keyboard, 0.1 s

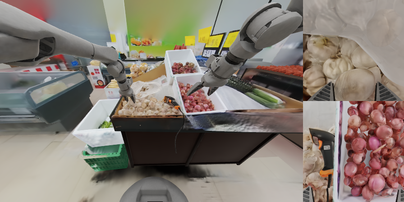R 287 241 459, -2 86 51, 100 0 3, 119. L -179 405 633, 5 92 39, 96 6 -27, 60. Base. Camera 474, 0 54 84, 100 0 0

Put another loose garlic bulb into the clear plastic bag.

L> r4 s1 x4
